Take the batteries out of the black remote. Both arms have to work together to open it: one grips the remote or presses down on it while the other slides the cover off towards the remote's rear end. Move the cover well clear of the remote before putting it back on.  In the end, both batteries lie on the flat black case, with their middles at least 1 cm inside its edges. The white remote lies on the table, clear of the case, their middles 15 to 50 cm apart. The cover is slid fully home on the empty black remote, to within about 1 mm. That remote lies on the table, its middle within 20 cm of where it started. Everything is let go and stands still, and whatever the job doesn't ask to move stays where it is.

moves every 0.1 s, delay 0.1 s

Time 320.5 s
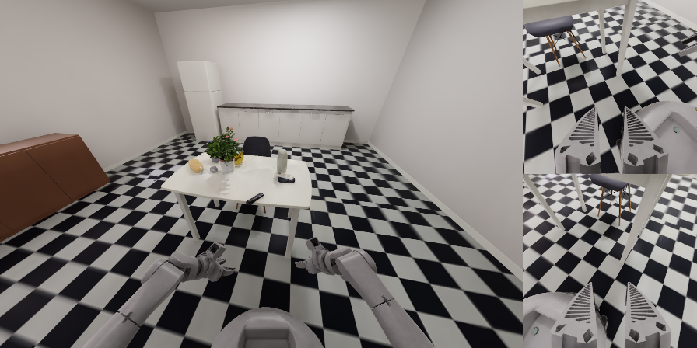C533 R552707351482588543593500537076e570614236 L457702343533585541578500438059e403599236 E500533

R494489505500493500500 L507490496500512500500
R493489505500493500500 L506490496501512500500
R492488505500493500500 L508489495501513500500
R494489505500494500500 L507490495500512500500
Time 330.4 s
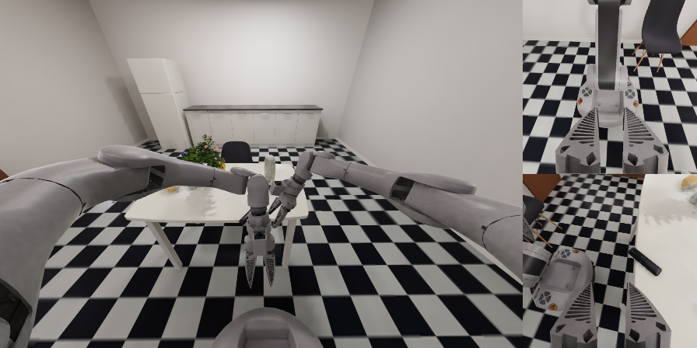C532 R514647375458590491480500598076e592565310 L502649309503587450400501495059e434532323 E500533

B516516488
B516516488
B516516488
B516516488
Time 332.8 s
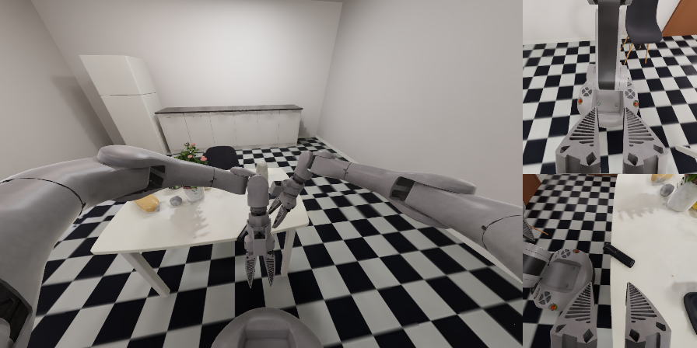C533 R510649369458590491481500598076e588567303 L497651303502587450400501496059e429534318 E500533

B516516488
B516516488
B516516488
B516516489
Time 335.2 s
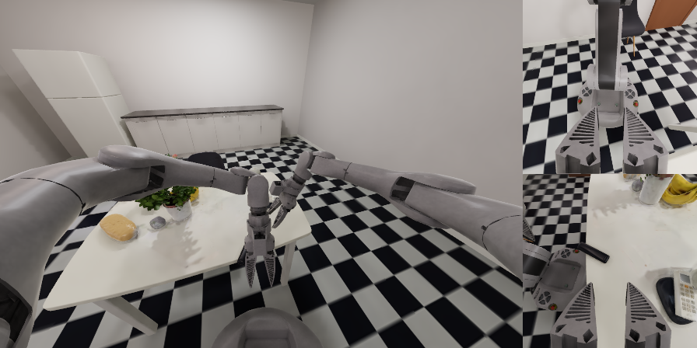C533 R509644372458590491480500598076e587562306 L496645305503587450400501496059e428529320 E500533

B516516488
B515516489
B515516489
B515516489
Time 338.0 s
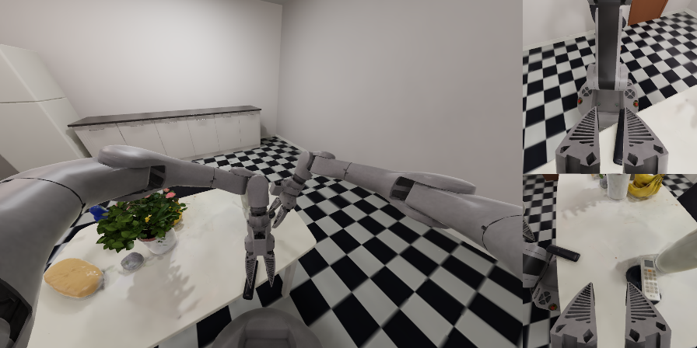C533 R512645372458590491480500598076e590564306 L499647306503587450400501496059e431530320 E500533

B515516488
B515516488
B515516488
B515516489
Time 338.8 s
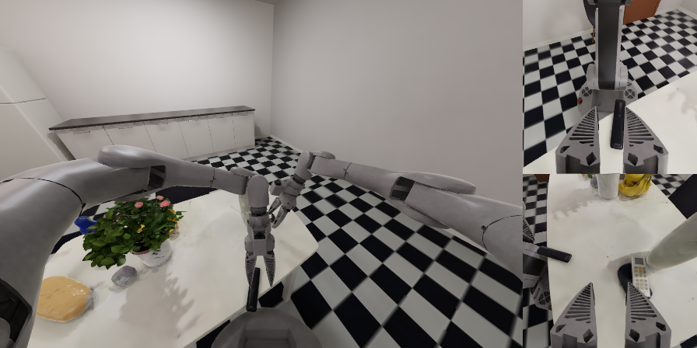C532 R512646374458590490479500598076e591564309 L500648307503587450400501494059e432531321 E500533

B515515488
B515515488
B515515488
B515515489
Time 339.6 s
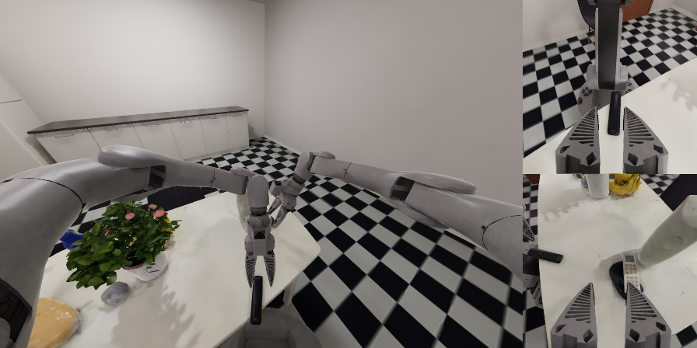C532 R512647373458590491481500598076e590565307 L499649307502587450400501496059e431532321 E500533

B508509495
B505505498
hold
hold
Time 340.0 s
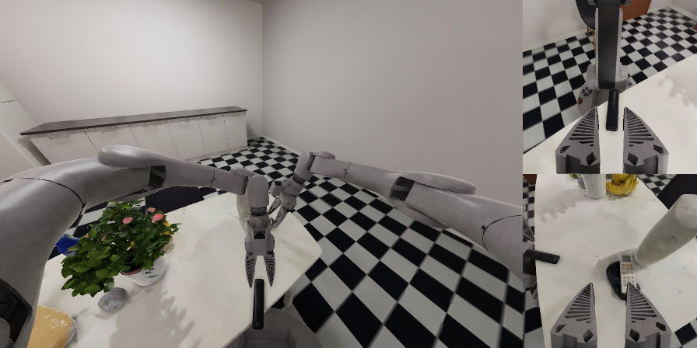C533 R511650374458590491480500598076e589568308 L498652307503587450400501495059e431535322 E500533

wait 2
L500502499499500500500e504501501
L500507495497501501500e512502503
L499513492494502501500e523504504
L499517494493502501500e532505504
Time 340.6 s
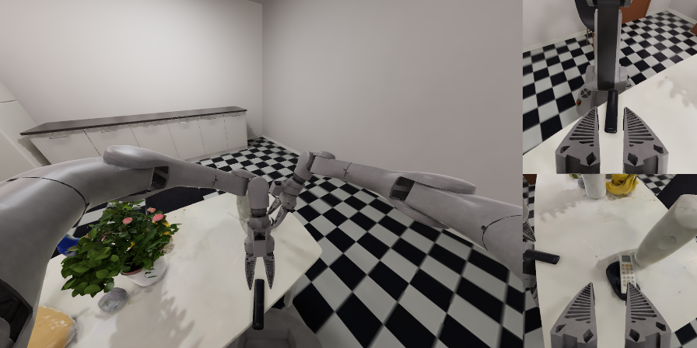C533 R511650374458590491480500598076e589568308 L497655305501584446400499497059e436536323 E500533

L498519500494502501500e539505503
L499518507496502500500e543504501
L500515516e544504499
L502510525502503499500e542504496
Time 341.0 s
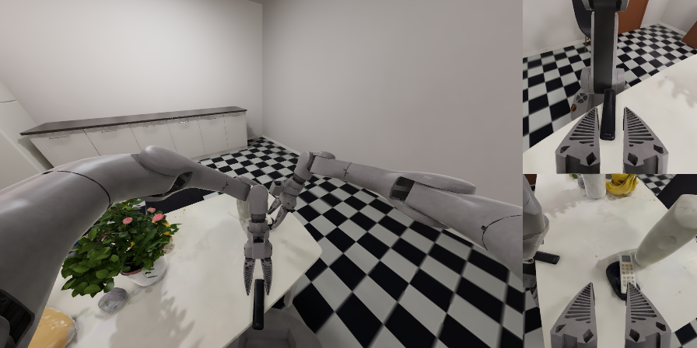C533 R511650374458590491480500598076e589568308 L495663306499580440400498498059e451539323 E500533

L504506530505504499500e538503494
L507502530506504498500e533502494
L508498526505503497500e525502494
L507497517503502498500e516502496
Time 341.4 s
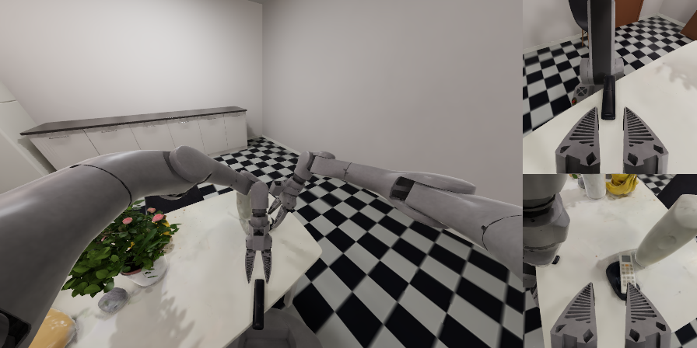C533 R511650374458590491480500598076e589568308 L496665316498583445400499502059e462540321 E500533

L504498507e507501498
hold
hold
hold
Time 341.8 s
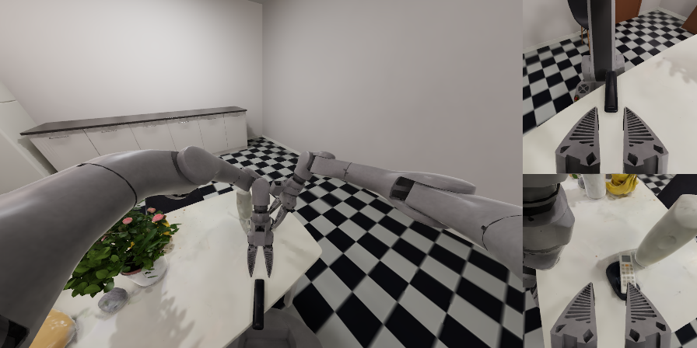C533 R511650374458590491480500598076e589568308 L497664319499584446400500503059e466540320 E500533

hold
R500502499e500499500
R499507495498498500500e498496503
R499511492496497500500e496492506
R502511496496497500500e494487509
R507510501497497500500e494483510
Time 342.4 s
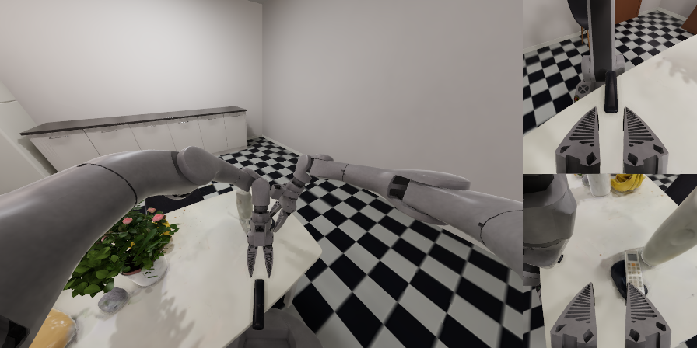C533 R512656370459590484477507597076e588565310 L497664319499584446400500503059e466541320 E500533

R514506511499499499500e495479511
R520500522e495477511
R525492533504502499500e496475511
R527486541507503498500e498475509
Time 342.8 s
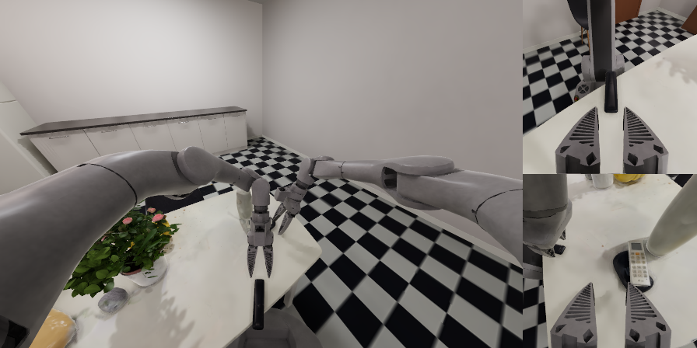C533 R521660374461590483477509597076e586558313 L497664319499584446400500503059e466541320 E500533

R526481541508502498500e498477507
R521481536507502499500e498482506
R512485525505501500500e498488504
R503491512e499495502
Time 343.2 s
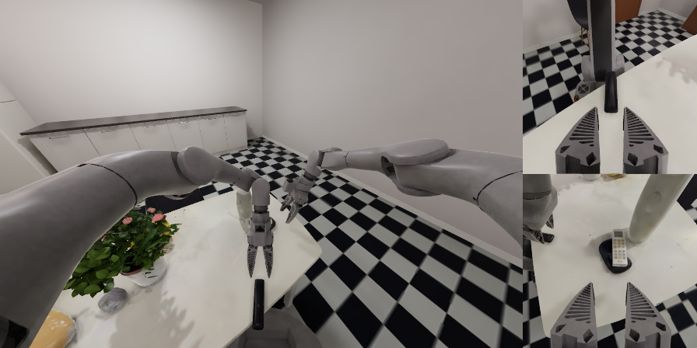C533 R530654387462592491480501598076e586551316 L497664319499584446400500503059e466541320 E500533

R499496504
hold
hold
hold
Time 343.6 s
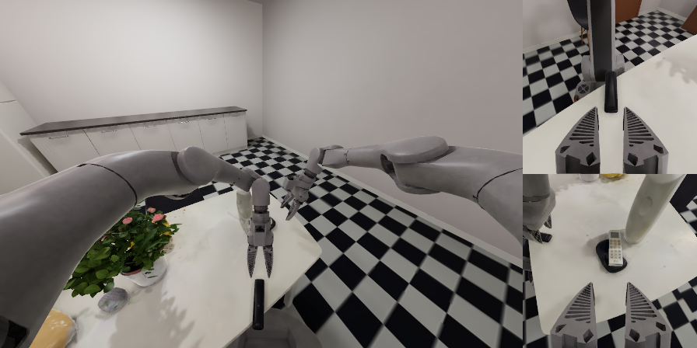C533 R529653388462592492480500598076e582551317 L497664319499584446400500503059e466541320 E500533

R483504502500500499500e489502503
R443512501501501497500e463507509
R411519494501501496500e443511510
R422518486500499496500e448510506
R459510490e471506502
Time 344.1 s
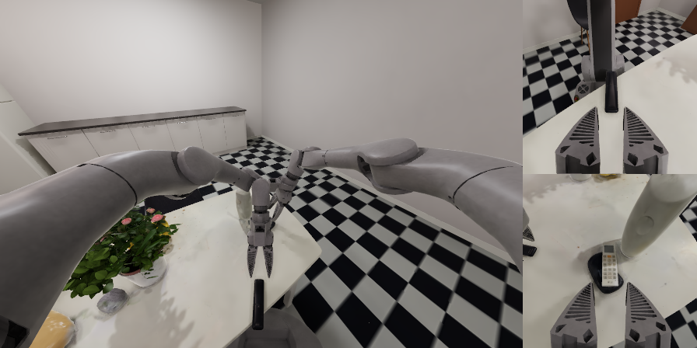C533 R504658388467594494480500598076e572553319 L497664319499584446400500503059e466541320 E500533

R487503496
R499502499
R500502498
R500502498
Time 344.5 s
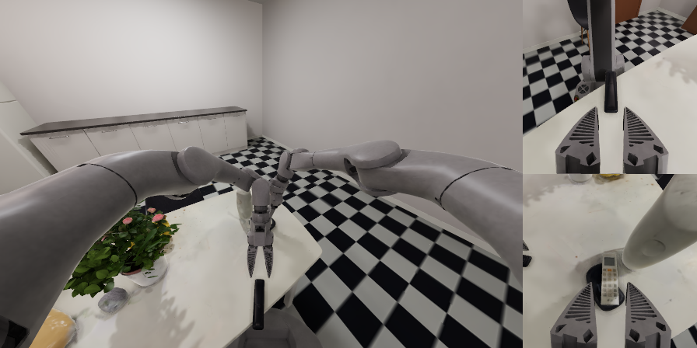C533 R501658387467594494480499598076e567554319 L497664319499584446400500503059e466541320 E500533

R500502498
hold
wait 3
R498505499 L500504498
R496510499 L500508496
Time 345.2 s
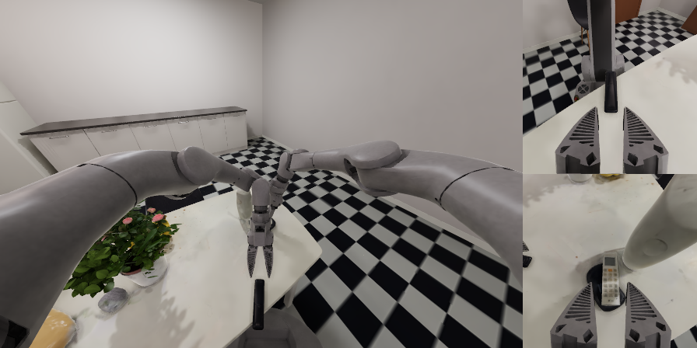C533 R501659387467594493481500598076e566555319 L498664319499584446400501503059e466541320 E500533

R495512499 L499510495499501500500
R495511499 L499509495
R495510499 L501508494
R497507499 L501505496
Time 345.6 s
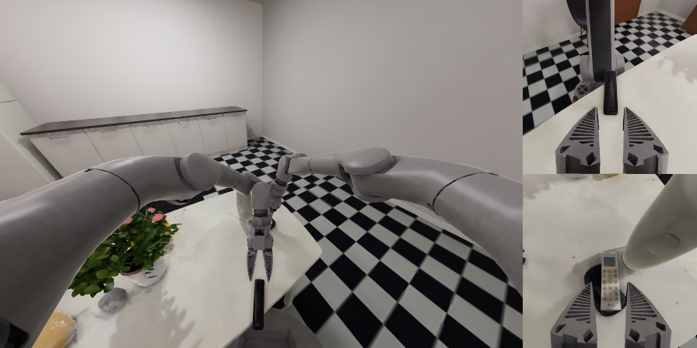C533 R500663387467594494482500598076e563558318 L497668317499584445400501503059e467544320 E500533

R497505499 L500506496
R497505499 L499507496e505505497
R497503499 L499505497e505505498
R498502500 L502500499
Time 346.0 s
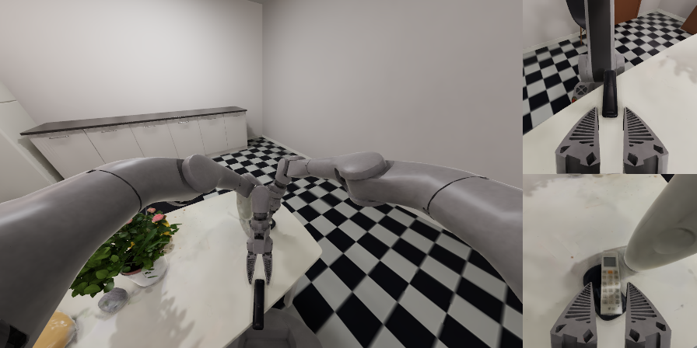C533 R499666386467594493482501598076e561560318 L497670315498583445400500504059e467545319 E500533

R498501501 L502500501
R498501500 L500501500
hold
R499500500500499500492 L499501500500500500492
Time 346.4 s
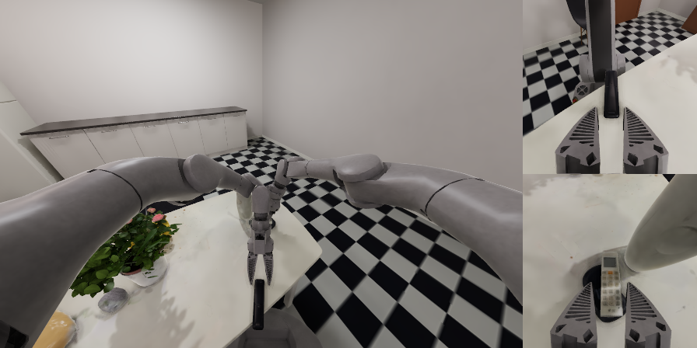C533 R498667386467594493482500598076e560561317 L497670315499584445400501503059e468545319 E500533

R499499500500499500492 L499501500500500500492
R499499500500499500484 L499501500500500501484
R499499500500499500484 L499501501500500501484
R499500500500499500484 L501500500500500500484
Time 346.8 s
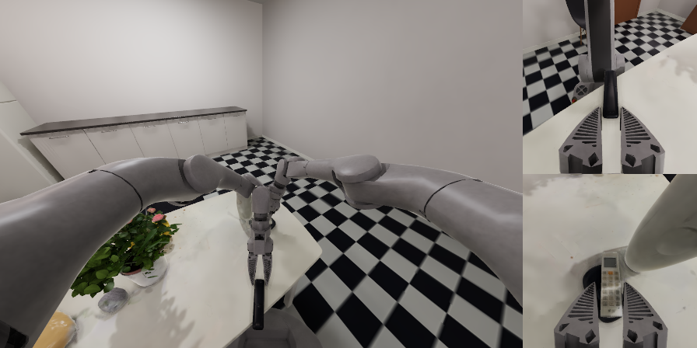C533 R498667386467594493481501598053e560561317 L497671315498584445400500504035e468545319 E500533

R500500500500500500484 L501500500500500499484
R500500500500500500484e503497501 L501500500500500500492
R501500500500500500484 L500500500500500500484
R501499501501500500492 L500500500500500500492
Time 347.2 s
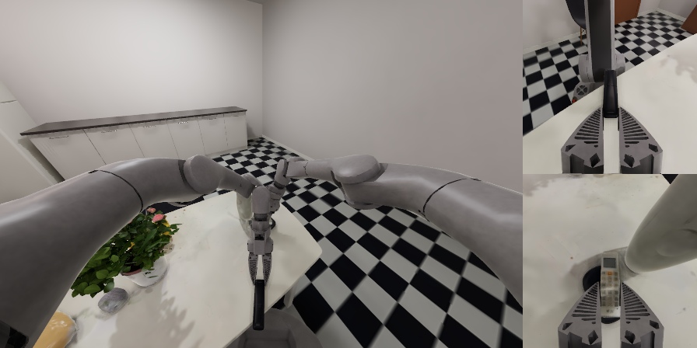C533 R498667386467594493481500598045e560561317 L497671315498584445400501504035e468545319 E500533

R501500501500500500492 L500500500500500500492
R502497500500500500492e500500500 L500500500500500500492
R499496500
R502497499
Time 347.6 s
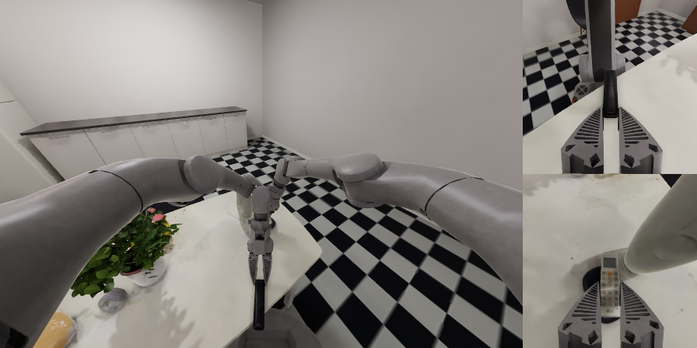C533 R498666386466594493480500598045e561560318 L497671315499584445400501504035e468545319 E500533

R503495501
R502493503
R501494504
R500495503
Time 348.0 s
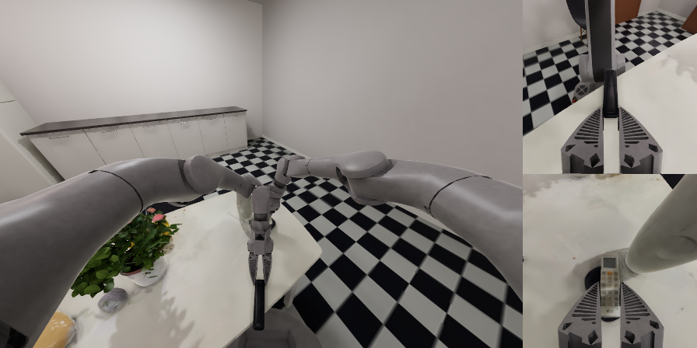C533 R498665386467594493480500598045e562559318 L497671315499584445400501504035e468545319 E500533

R500495502
R500494502
R500495502
R500495502
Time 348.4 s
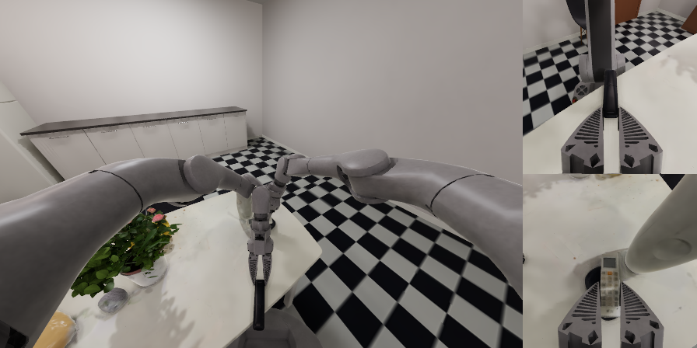C533 R498664385467594493479500598045e563558318 L497671315499584445400501504035e468545319 E500533

R500495502
R500495502
R499495502
R499495502e498493502
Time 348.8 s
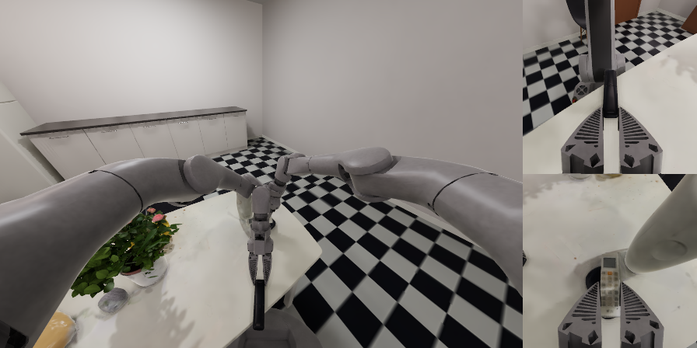C533 R498663386467594493479500598045e564557319 L497671315499584445400501504035e468545319 E500533

R499495502e499493502
R498493503
R498494502
R499496501
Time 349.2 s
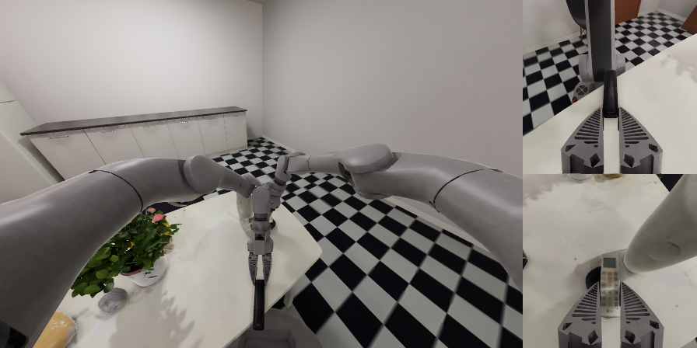C533 R498662386467594493480500598045e564555319 L497671315499584445400501504035e468545319 E500533

R499497501
R500498501
hold
hold
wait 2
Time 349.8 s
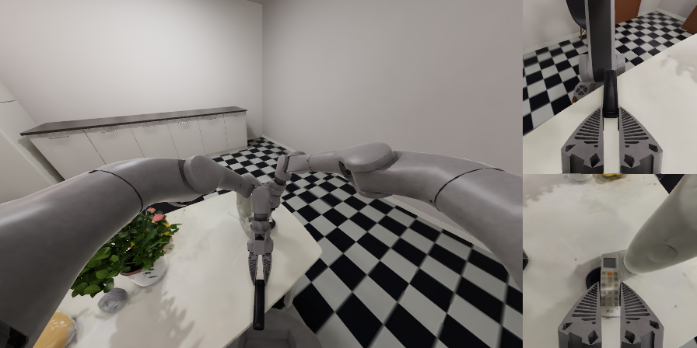C533 R498661386466594493480500598045e565554319 L497671315499584445400501504035e468545319 E500533

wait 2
R506500498500502500490 L499499501500498500490
R511500495500504500490 L499497503500497500490
R514499496499504499490 L497497504501497501490
R514498496499505499490 L497498505501495501490
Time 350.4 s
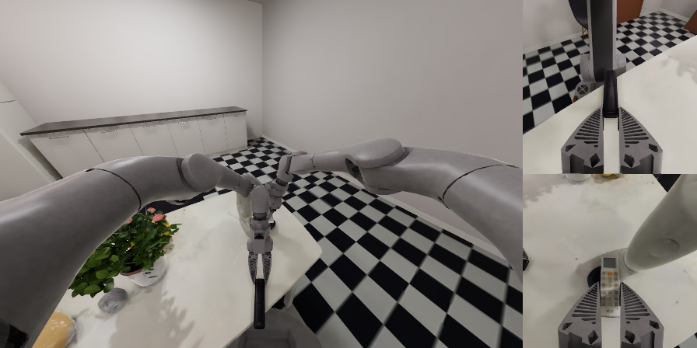C533 R501661384466594494484500599045e570551319 L497670316500584445400501500035e466544320 E500533

R514499495500506500490 L495498507501494500490
R515499495500506500490 L495499507500493500490
R516499495500507500490 L494499507500492501490
R510499497500505500490 L496500505500495501490
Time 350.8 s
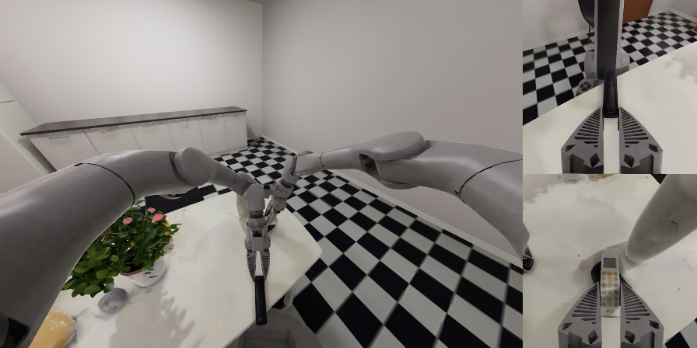C533 R506661382466594497492500600045e578548319 L496669319505584446400500491035e463541321 E500533

R511499497500504500490 L497500505500495500490
R512499496500505500490 L497500506500493500490
R515500494500506500490 L495500507500491500490
R515499495500507500490 L496500507500492500490
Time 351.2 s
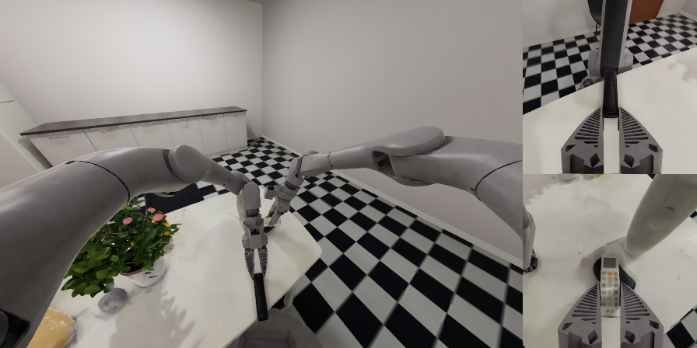C533 R511661380466594500499500600045e584545317 L495669321510584447402501482035e460540322 E500533

R515499495500506500490 L496500506500492500490
R515500495500506499490 L496500506500492500490
R514500495500506499490 L495499506500492500490
R514500495500506500490 L496500506500492500490
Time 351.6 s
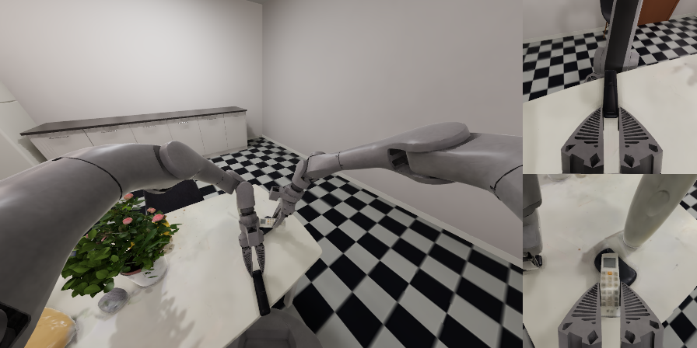C533 R516661378466594503508500600045e590543315 L494669324516585449404501472035e456538323 E500533

R515500495500507500490 L496500506499492500490
R515500494500506500490 L496500506499492500490
R514500494500506500490 L495501506500492501490
R514501495500507500490 L496500505500492501490
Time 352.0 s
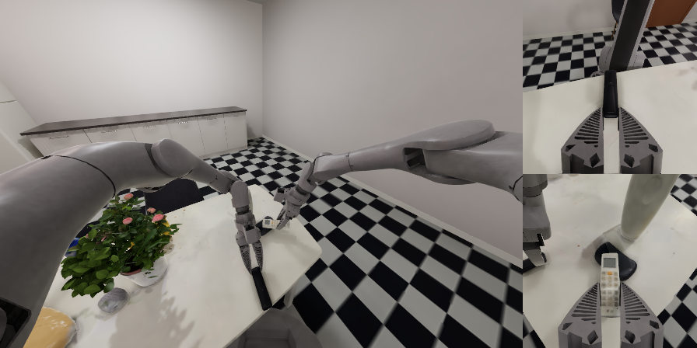C533 R521661376466594506517500599045e596542312 L492669327521584451408501461035e452537323 E500533

R515501495500507500490 L497499506500492500490
R515501494500506500490 L496500506500492500490
R514501494500506500490 L496500505500492500490
R513500495500507500490 L497500505499492500490
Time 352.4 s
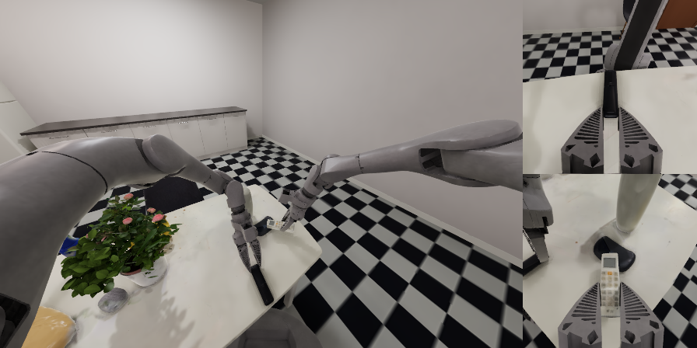C533 R527661373467594509526500597045e601541309 L491669329526585454412501452035e448535324 E500533

R514501495500507500490 L496500506499492500490
R515501495500507500490 L495501506500491500490
R514501494499507500490 L496500505500491500490
R512501495499506500490 L497499504500493500490
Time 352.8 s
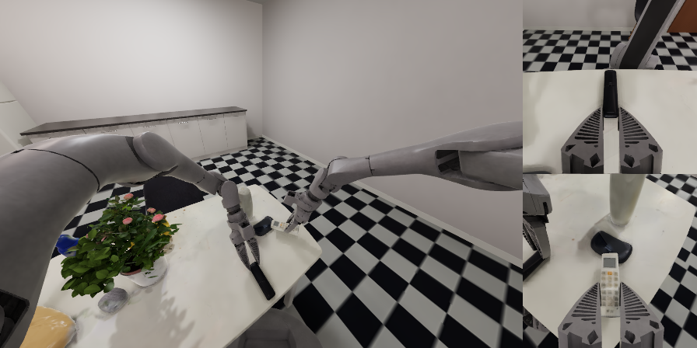C533 R532662371468594512536500593045e606541306 L490669332532584457419501442035e444533324 E500533

R511501496500506500490 L497500505500493500490
R511501496500506500490 L497500505499492500490e484497499
R511501495500506500490 L496500505499491500490e483497499
R511501496500506500490 L495502502499492501490
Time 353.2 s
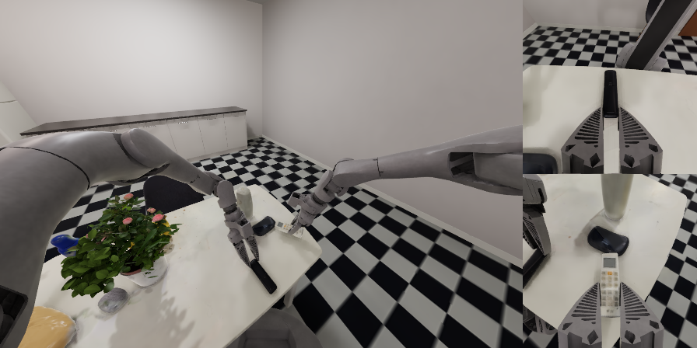C533 R536662369469594514543501590045e609542303 L489669334536584460425501434035e440531323 E500533

R510501496500506500490 L496501502500493501490
R506500498500504500490 L499499503500496500490
R504500498500504500490 L498499503500495500490
R505500499500505500490 L498500503500494500490
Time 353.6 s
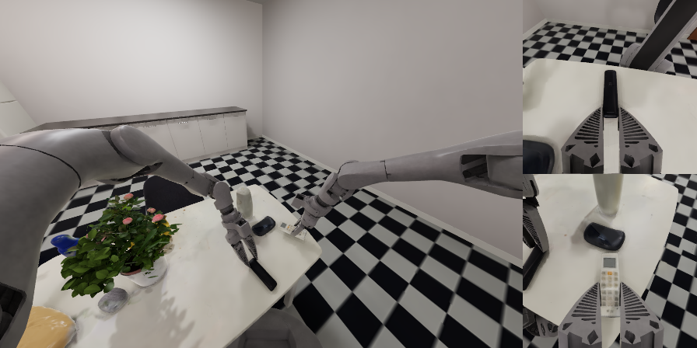C533 R540663368470594516550500587045e612542300 L489669335539585463430501428035e437530323 E500533

R505500498500505500490 L497500503499493500490
R505501497500504500490 L498500503499494500490e488500498
R504502497500504500490 L497501503500495500490e488499498
R504502497500504500490 L497501500499495500490
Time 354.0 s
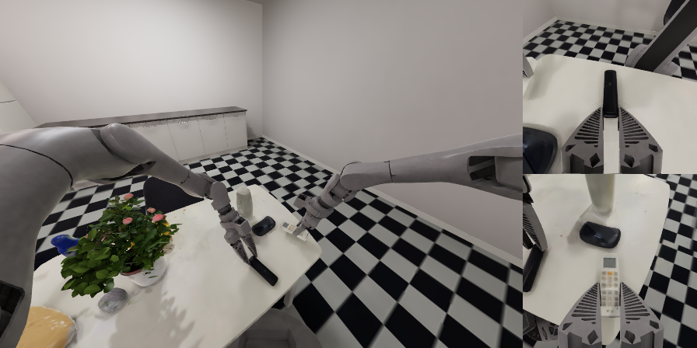C533 R542663367472594519555500583045e613542298 L488669337542584467437501423035e433529322 E500533

R503501497500503500490 L497501500499495500490
R503501498500504500490 L498501502500495500490
R503501498500505500490 L498501502500495500490
R503501498500505500490 L498500502499495500490
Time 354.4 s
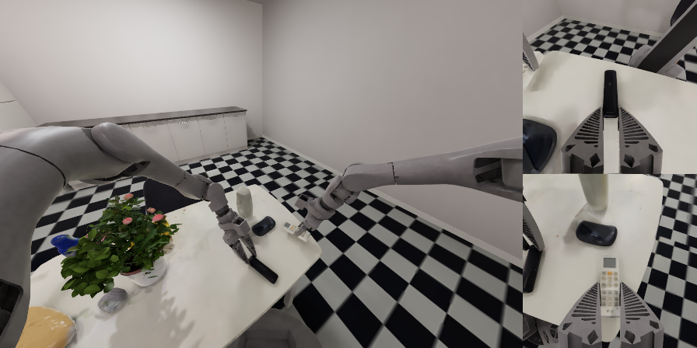C533 R544663367473594521560500580045e615543297 L487669338544584469442501419035e431528322 E500533

R502501498500504501490 L498501502499495500490
R501501498500503501490 L498501501500496500490
R501501499500503500490 L499501501500496500490
R500500500500504500490 L499500501500496500490
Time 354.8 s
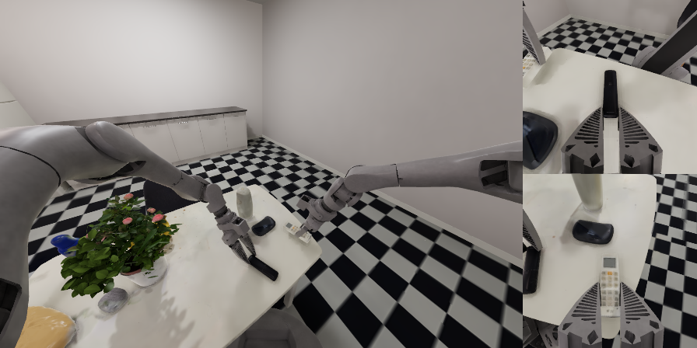C533 R545663366474594522565500576045e616543296 L487669339546584472446501416034e429528321 E500533

R501501499500504500490 L498501501499496500490
R501501498500505500490 L498501501499496500490e491501498
R501501498500507501490 L498502501500497501490e491501498
R501501498499509501490 L498504498499497501490
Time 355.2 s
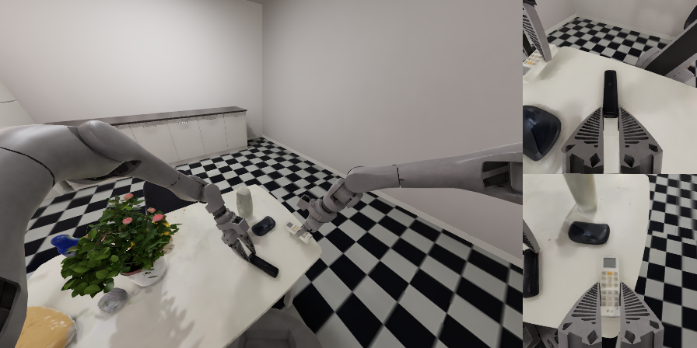C533 R546663365476594524570500571045e616544295 L487669340547585474451501413034e427527321 E500533

R500501499500508500490 L499503498
R498500501501503500490 L500503499
R497500501 L500503499
R498500502 L499504499
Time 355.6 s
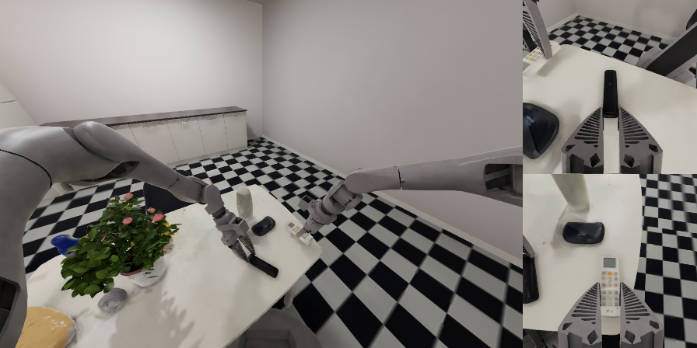C533 R546663365478594525575500566045e617544294 L487670340547585474452500412034e426527321 E500533

R498500502 L500503500
R498500502
R499500502
hold
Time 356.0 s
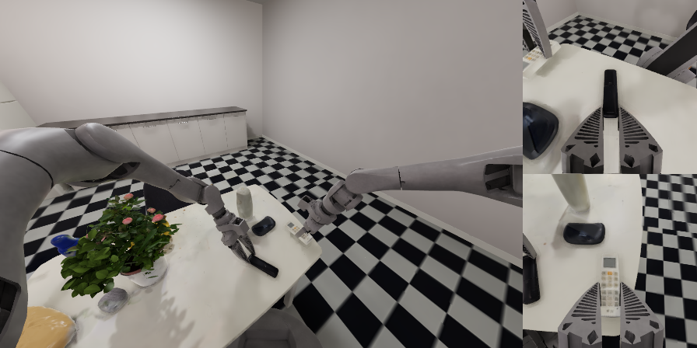C533 R546663365478594525575500566045e617545294 L487671340547585475452500412034e426528321 E500533

hold
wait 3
R500506500
R500511500
R500514499
